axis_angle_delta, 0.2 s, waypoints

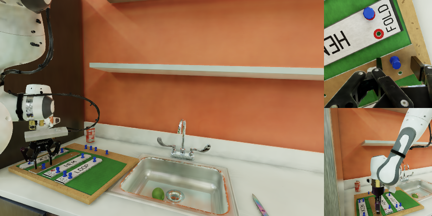R 392 299 154, 0 0 -100, -89 45 0, 45. Camera -78 -368 532, 95 28 -16, 29 -96 5

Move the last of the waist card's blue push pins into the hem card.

position: -0.2 -0.1 0.2; rotation: -0.93 0.36 0.01 0.4; gripper: 0.6
